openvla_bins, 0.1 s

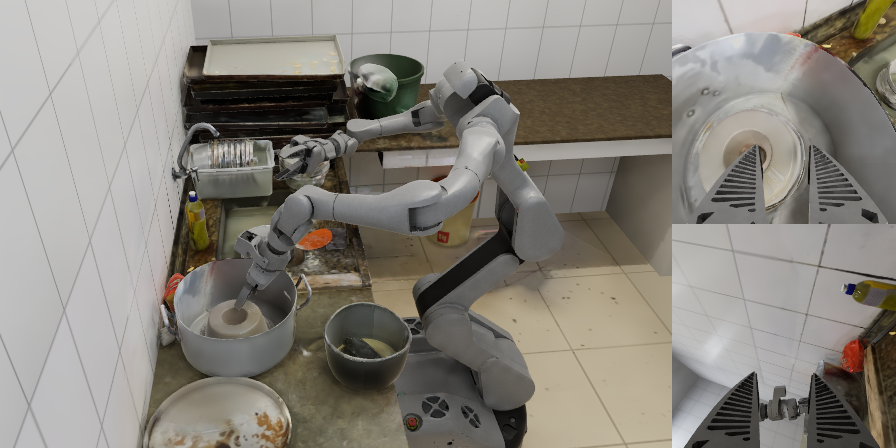R -170 -179 1984, -58 32 -75, -28 79 55, 69. L -241 199 1714, -40 61 68, 48 -49 72, 63. Camera 1254, 0 -83 -56

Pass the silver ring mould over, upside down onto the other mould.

128 128 128 128 128 128 148 130 112 117 128 128 128 136
